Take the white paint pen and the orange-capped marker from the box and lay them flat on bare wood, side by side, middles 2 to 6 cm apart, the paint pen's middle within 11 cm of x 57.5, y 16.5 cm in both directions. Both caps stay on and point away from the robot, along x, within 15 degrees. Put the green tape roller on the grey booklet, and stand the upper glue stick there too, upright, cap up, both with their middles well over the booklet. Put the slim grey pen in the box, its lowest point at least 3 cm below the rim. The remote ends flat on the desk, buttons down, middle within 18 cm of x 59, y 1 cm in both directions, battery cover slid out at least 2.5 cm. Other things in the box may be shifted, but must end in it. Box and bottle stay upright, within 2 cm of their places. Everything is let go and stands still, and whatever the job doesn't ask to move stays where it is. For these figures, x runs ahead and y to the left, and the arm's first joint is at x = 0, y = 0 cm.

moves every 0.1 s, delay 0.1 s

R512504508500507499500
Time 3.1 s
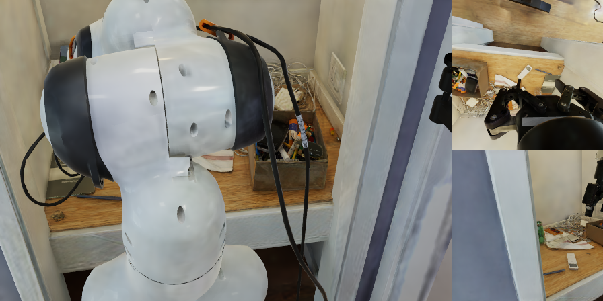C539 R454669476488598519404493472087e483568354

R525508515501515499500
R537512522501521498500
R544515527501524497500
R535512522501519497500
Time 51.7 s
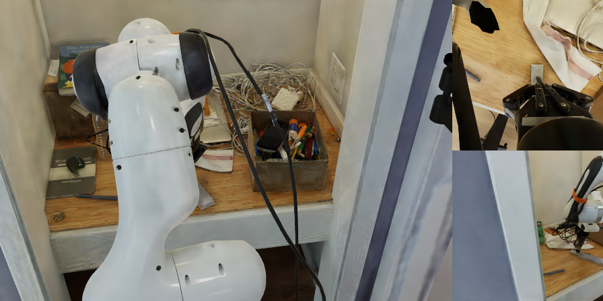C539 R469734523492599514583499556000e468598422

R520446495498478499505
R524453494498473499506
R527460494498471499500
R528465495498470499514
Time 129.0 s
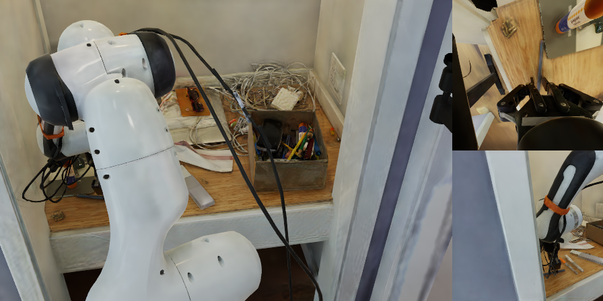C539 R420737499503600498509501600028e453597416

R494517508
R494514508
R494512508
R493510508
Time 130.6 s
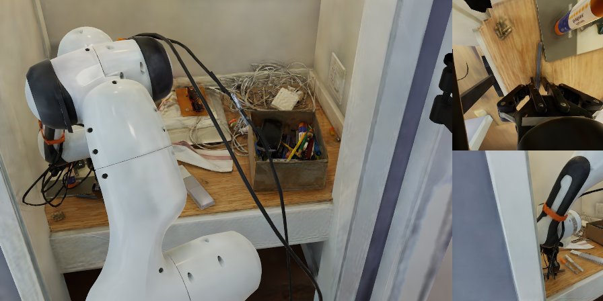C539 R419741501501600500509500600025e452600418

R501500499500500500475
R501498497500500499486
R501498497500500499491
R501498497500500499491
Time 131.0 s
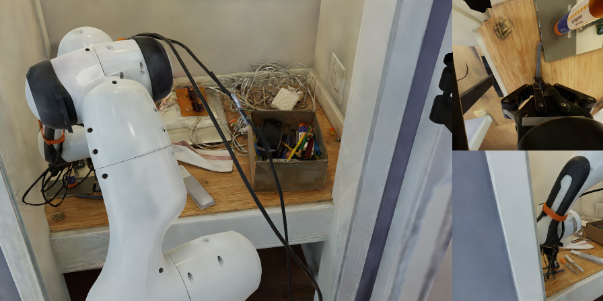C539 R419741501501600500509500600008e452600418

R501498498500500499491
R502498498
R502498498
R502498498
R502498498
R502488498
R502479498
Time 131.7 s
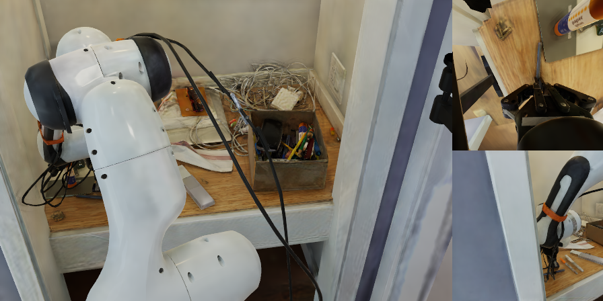C539 R419740502502600501509499600008e452599417

R503466497
R504455496
R510445495
R515440494
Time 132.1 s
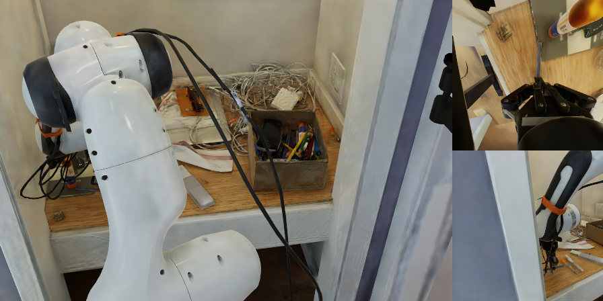C539 R419732503502600501509499600008e453595414

R518445492
R518451491
R514468491
R510483491
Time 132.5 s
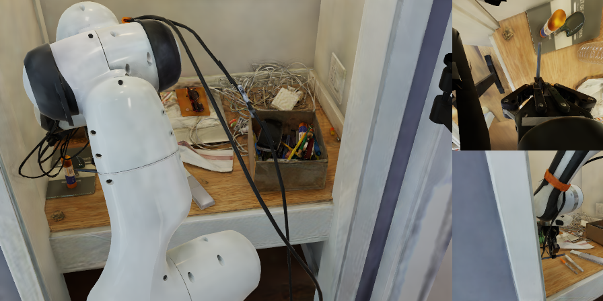C539 R423717503501600501511499599008e457589409

R507493492
R506498493
R506498494
R505497496
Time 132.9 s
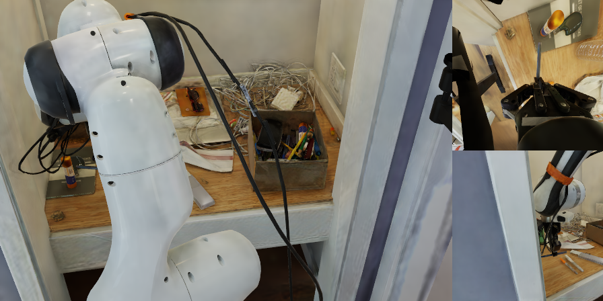C539 R423716502501600501511499599008e458587407

R504496497
R503495497
R502496498
R501498499
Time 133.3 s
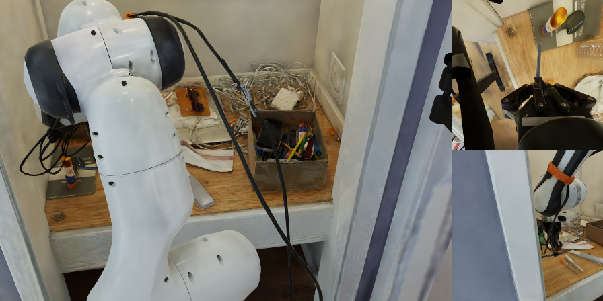C539 R424715501502600500509499600008e458587407

hold
hold
hold
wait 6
R513497504500495500491
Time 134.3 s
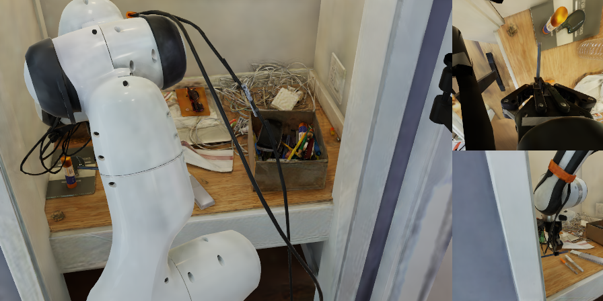C539 R425715501502600500509500600008e459586407

R528494507500491500491
R533492507500490499491
R540488507500489499491
R542486505500487499491
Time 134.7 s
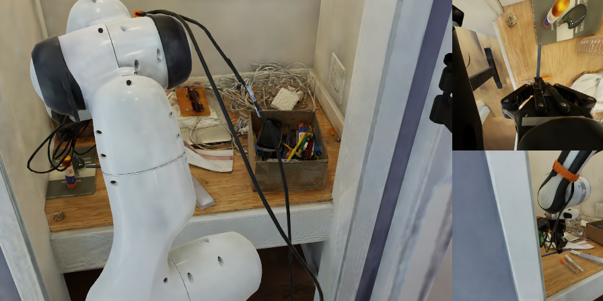C539 R435714504503600501498499600008e462585407

R544485503500486499491
R535487501500489499491
R536487501500489498491
R538487501500488498491
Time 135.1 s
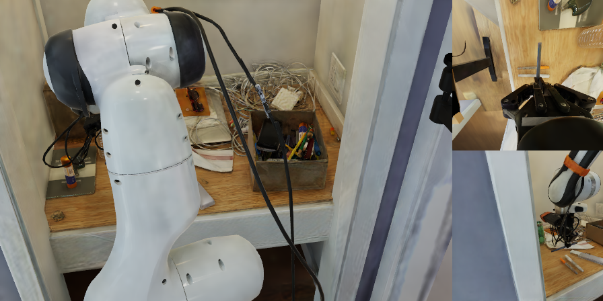C539 R446710507504600501485499599008e467584406

R542486503500486498491
R535488501500489499491
R537488502500489499491
R538487502500487498491
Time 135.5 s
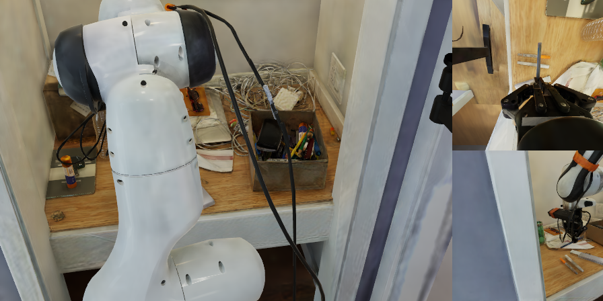C539 R458707509505600502473499596008e470582405

R542486504500486498491
R535488502500489498491
R536489504500488499491
R537490506500487499491
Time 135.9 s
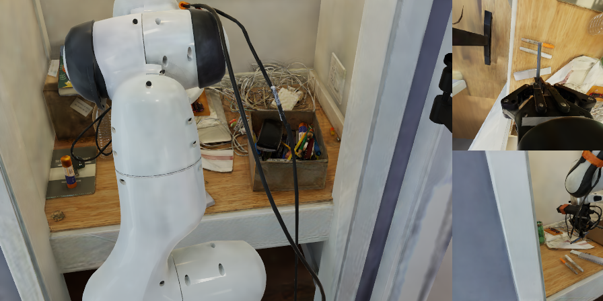C539 R468705510506600503462499593008e473582405

R542489508500485499491
R534491508500488499491
R535491512500488499491
R536491515500487499491
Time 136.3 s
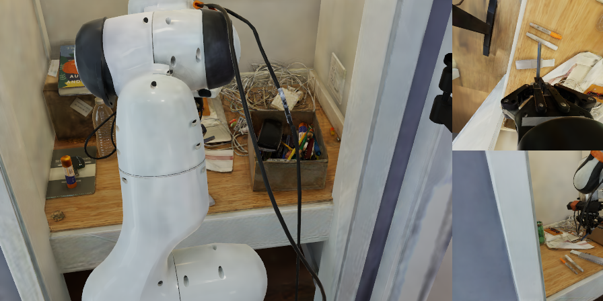C539 R480703512506600504450500587008e477581405

R540492519500485499491
R533494517500488499491
R534498521500487499491
R534501524499486500491
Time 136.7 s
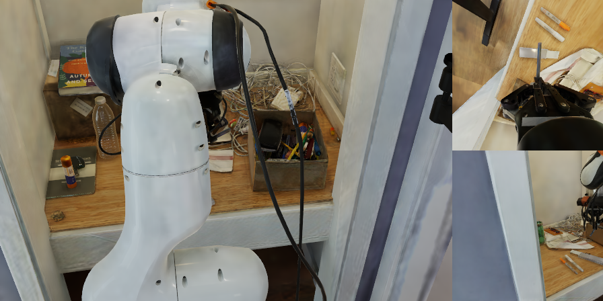C539 R493700516507600506437500578008e481582406

R537503528499484500491
R529505526499488501491
R528506528499488501491
R528506530499486502491
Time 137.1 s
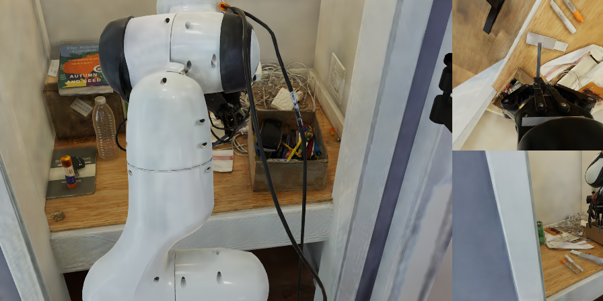C539 R504700520508600506428502569008e484584409

R531506533499485503491
R524506529499488503491
R526506531499488503491
R527506532499486503491
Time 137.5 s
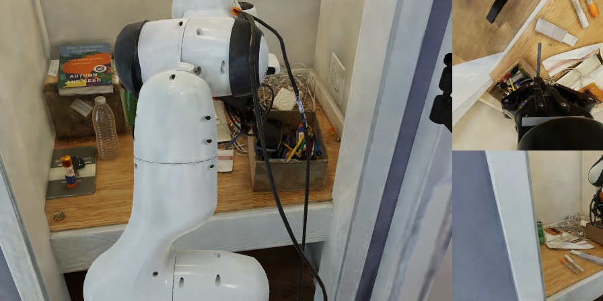C539 R514700525507600505418502558008e488589414

R531506535499484503491
R524506531500488503491
R526507532500488503491
R527508533500486503491
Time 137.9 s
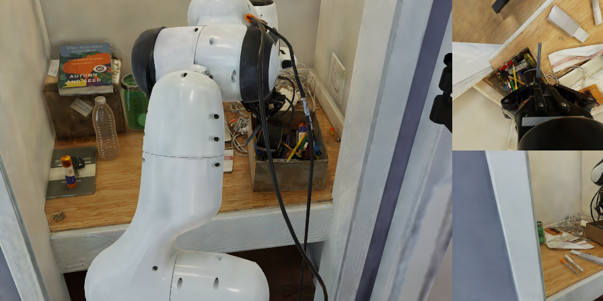C539 R526700532506600505410503544008e493595420

R531507536500484503491
R524507532500488503491
R525514532500489504491
R525520533500488504491
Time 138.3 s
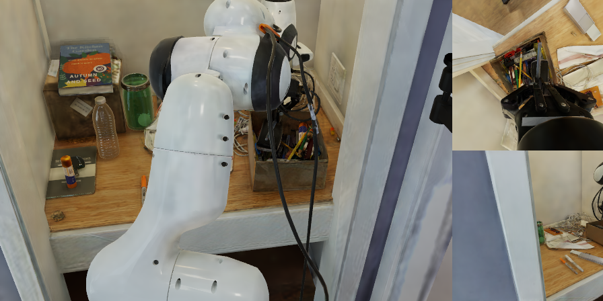C539 R536701537504600505405502531008e498603425

R527524534500487503491
R523534532501491503491
R517540528501494503491
R510542525501496503491
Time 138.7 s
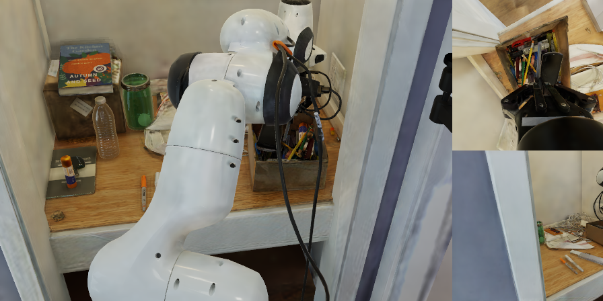C539 R545707542503600504403502523008e503611429

R503533521501498502491
R498528519502499502491
R496523516
R495520515502499502491
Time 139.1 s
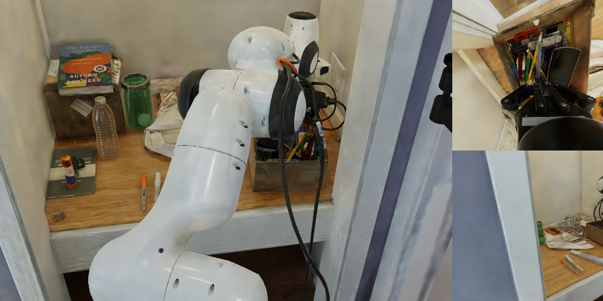C539 R547717544503600503403502522008e505620433

R496518514502499502491
R496517513502499502491
R495516512502499502491
R494516512502499502491
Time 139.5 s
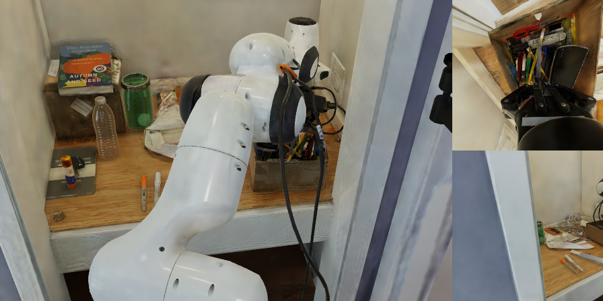C539 R548720544503600503402502522008e506623434

R493516511503500502491
R493516511503500502491
R493514511503500502491
R493511511503500502491
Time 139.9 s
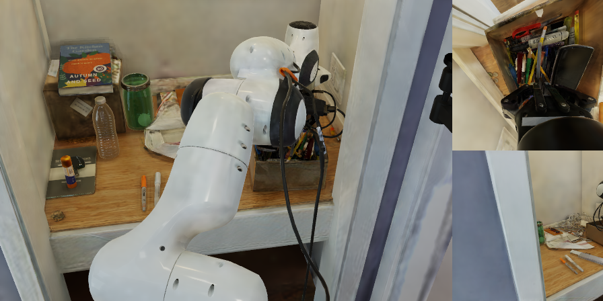C539 R548722544502600503402501522008e506625434

R493511511503500502491
R493511511503499501491
R493511511503499501491
R493511511503499501491
R494509510
R495506508
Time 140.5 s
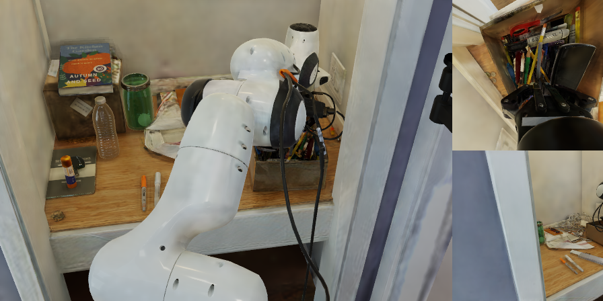C539 R547724546501600505402499521008e506626435

R497502505
R500499502
R502496500
R502496498
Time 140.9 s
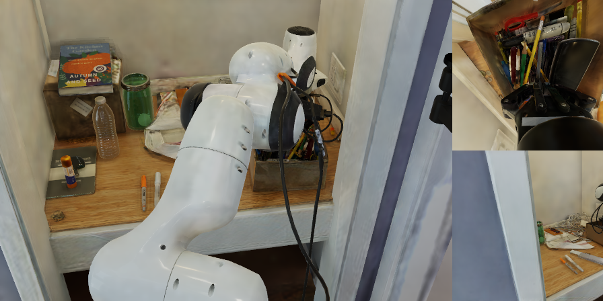C539 R546725548501600506402499521008e505628435

R501497498
R500499497
R500499497
R499499497
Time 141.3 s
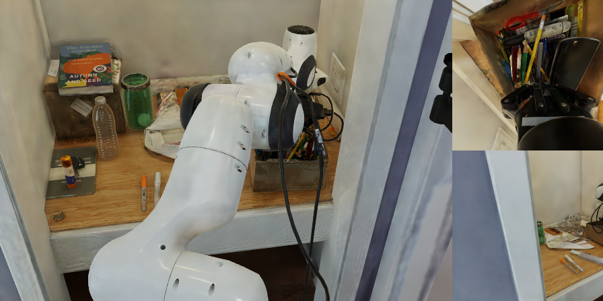C539 R546725548501600506402500521008e505628435

R499499497
R499499497
R499499497
R499499498
R499499498
hold
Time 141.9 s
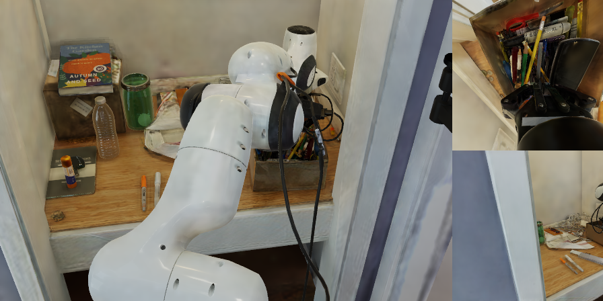C539 R546725548501600506402500521008e505627435

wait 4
R500499499500501501514
R500499499500500501509
R500499499500500500509
hold
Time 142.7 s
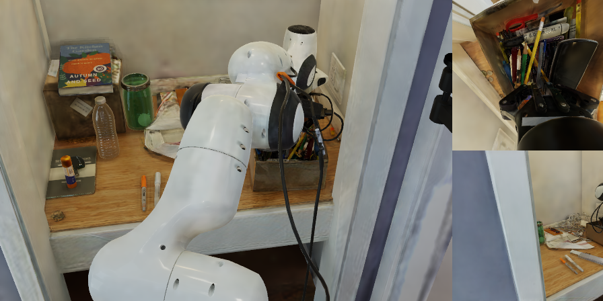C539 R546724548501600506402500521017e505627435

hold
hold
hold
hold
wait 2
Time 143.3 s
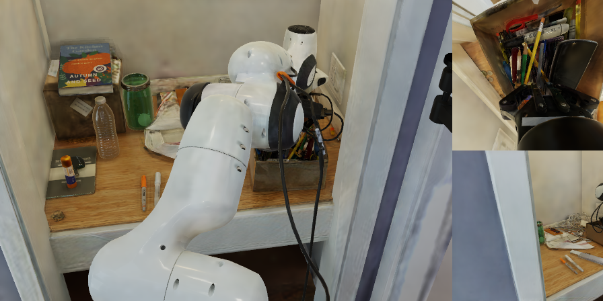C539 R546724547501600505402500521017e505627435

R500487499
R499475498
R495456492
R490442486500499500500
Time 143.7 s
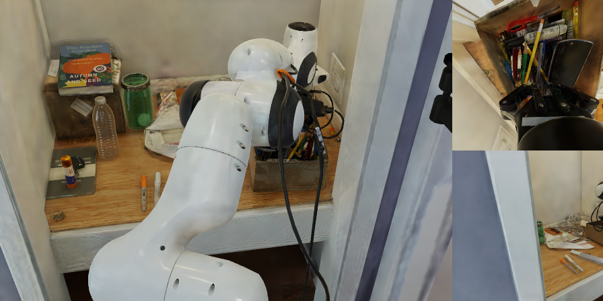C539 R546717547501600507402500521017e504620433

R479439475501496500515
R469442466503494500515
R460450457504493499526
R455457452506492499516
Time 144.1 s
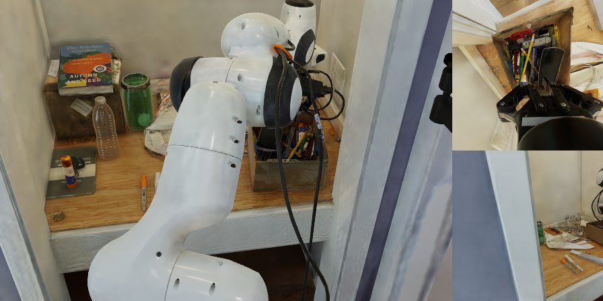C539 R540701542501600509401499517032e501607426

R458466453506492499529
R463472456506493499521
R469477463505494499512
R474479470505494498500
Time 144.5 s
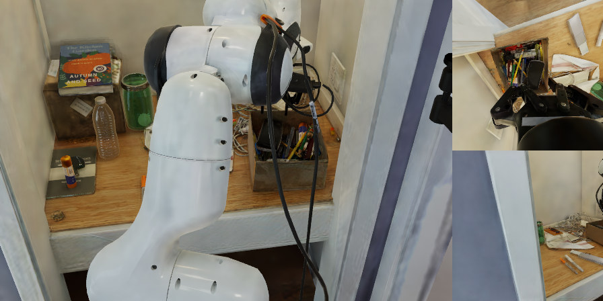C539 R528691530500599514400499510061e495590414

R482486482504496498500
R490491492504497498500
R497495500503498498500
R501498505503499498500
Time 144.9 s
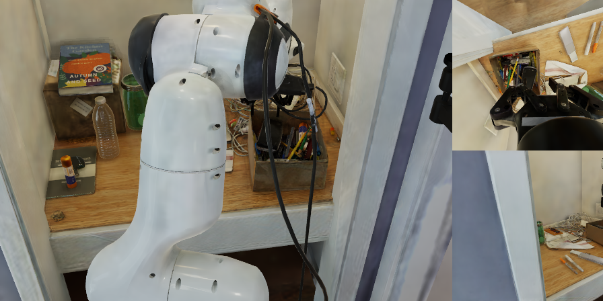C539 R523688524499599516400498507061e492583407

R502498508502499498500
R502498510502499498500
R502497509
R502498508
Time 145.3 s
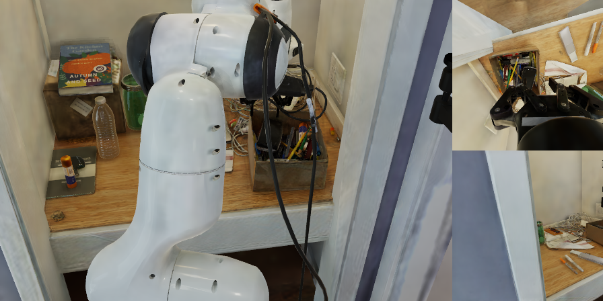C539 R523688525500599517400499506061e492583406

R503499506
R503499505
R503500504
R502501503
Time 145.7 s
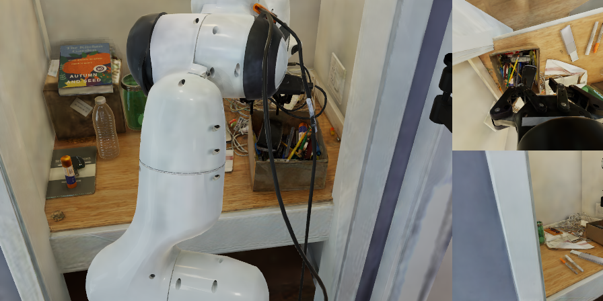C539 R524687526501598518400500505061e492583406

R501502502
R501503502
R500503501
hold
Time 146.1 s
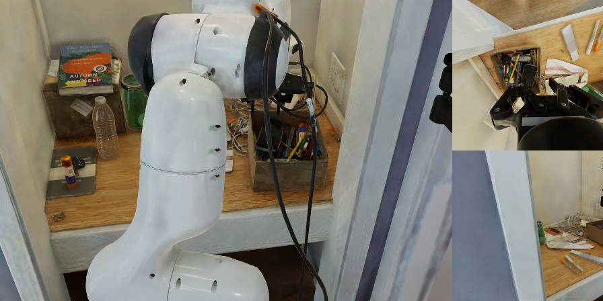C539 R524688526501598518400500505061e493583407

hold
hold
R499499499
R499499498
R500499498
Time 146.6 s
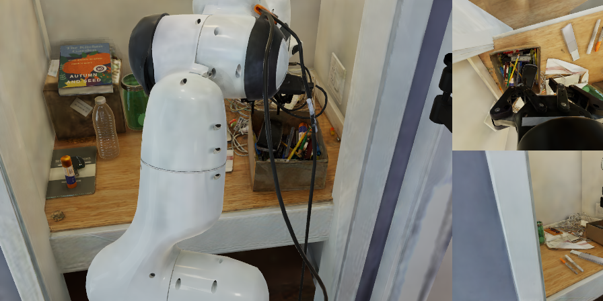C539 R524688526501598518400500506061e493584407

hold
hold
hold
hold
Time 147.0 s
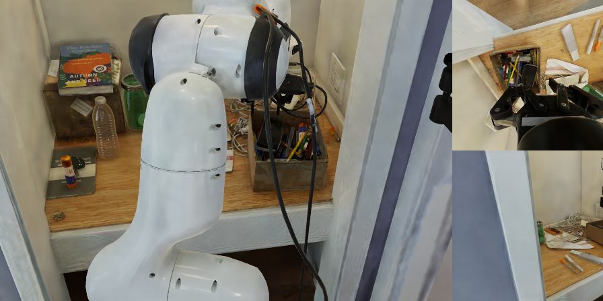C539 R524688526501598517400500506061e493584407

hold
hold
hold
hold
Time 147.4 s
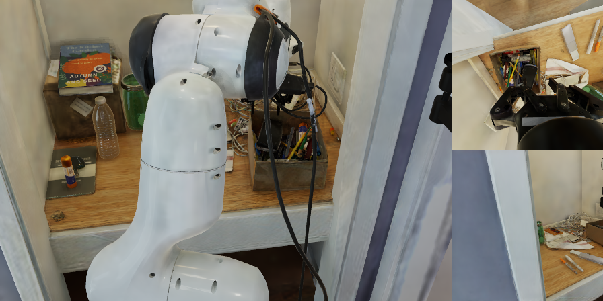C539 R524688526501598517400500506061e493584407

hold
hold
hold
hold
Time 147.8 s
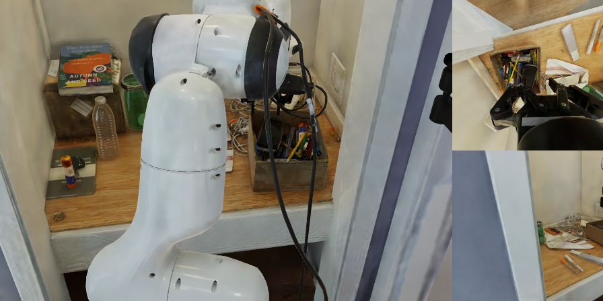C539 R524688526501598517400500506061e493584407

hold
hold
hold
hold
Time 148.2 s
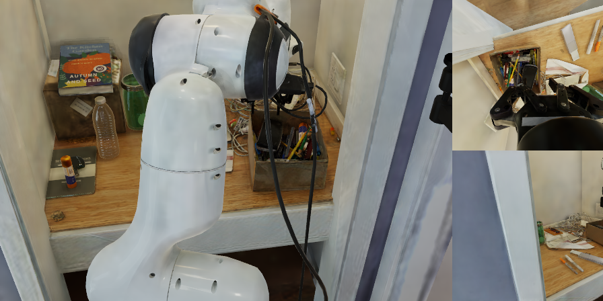C539 R524688526501598517400500506061e493584407

done
